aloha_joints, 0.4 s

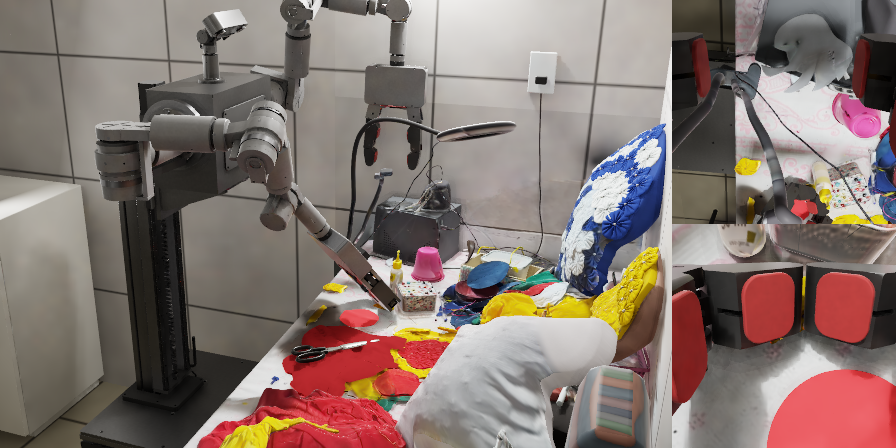R joints 0 101 120 92 9 -33 -54, 452 70 6, 44 44 -78, 72 -70 1, 1. L joints -79 108 -79 90 -21 83 -84, 354 436 289, -1 -3 -100, 100 3 -1, 106. Camera 939 -1679 890, -32 88 -34, 94 34 0
[-1.373, 1.880, -1.382, 1.578, -0.368, 1.448, -1.464, 1.00, -0.005, 1.766, 2.102, 1.600, 0.165, -0.584, -0.938, 0.01]

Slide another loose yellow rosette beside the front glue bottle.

[-1.373, 1.880, -1.382, 1.578, -0.368, 1.448, -1.464, 1.00, -0.029, 1.779, 2.124, 1.610, 0.158, -0.599, -0.980, 0.00]
